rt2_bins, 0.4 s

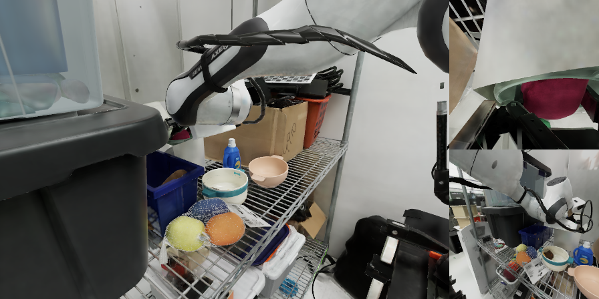R 937 -60 132, 68 -4 -73, 6 100 0, 60. Camera 344 340 360, 65 -67 -37, -72 -69 -1

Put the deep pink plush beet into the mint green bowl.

0 123 128 146 128 128 128 42
